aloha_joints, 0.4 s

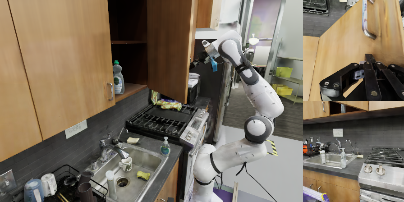R joints 3 -54 -27 -95 4 90 -31, 224 -212 707, 77 14 -62, -18 98 -1, 0. Camera -107 814 880, 46 -82 -34, -87 -49 0
[0.057, -0.949, -0.467, -1.650, 0.072, 1.579, -0.543, 0.00]

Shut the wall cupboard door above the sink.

[-0.050, -0.957, -0.233, -1.834, 0.103, 1.767, -0.328, 0.00]
